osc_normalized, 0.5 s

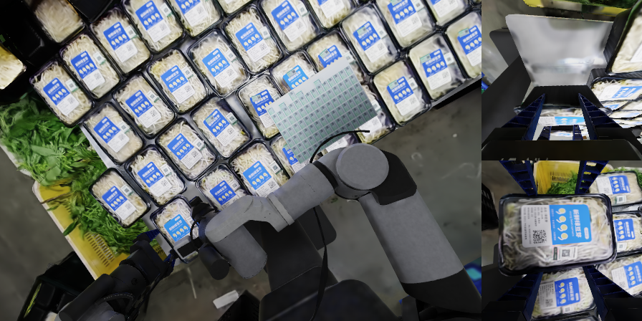R 283 126 125, 8 46 -88, 100 -1 8, 72. L 275 246 125, 1 -33 -94, 100 5 -1, 70. Camera 428 -110 828, -10 7 -99, -54 -84 0

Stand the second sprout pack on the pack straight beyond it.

[0.412, 0.014, 0.068, 0.000, 0.000, 0.000, -0.39, 0.409, 0.019, 0.069, 0.000, 0.000, 0.000, -0.34]
